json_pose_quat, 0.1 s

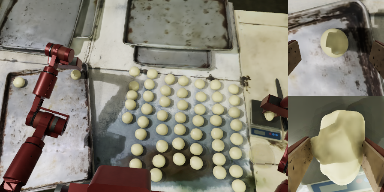R 536 -639 67, 13 -5 -99, -34 -94 0, 45. L 683 388 91, 33 1 -94, 1 -100 0, 74. Camera 22 -39 1114, 46 3 -89, 9 -100 2
{"right": {"position": [0.536, -0.639, 0.067], "rotation": [0.014, 0.982, -0.174, 0.069], "gripper": 0.045}, "left": {"position": [0.683, 0.388, 0.091], "rotation": [0.003, -0.986, -0.006, -0.166], "gripper": 0.074}}

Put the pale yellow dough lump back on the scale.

{"right": {"position": [0.535, -0.639, 0.056], "rotation": [0.012, 0.983, -0.172, 0.065], "gripper": 0.042}}
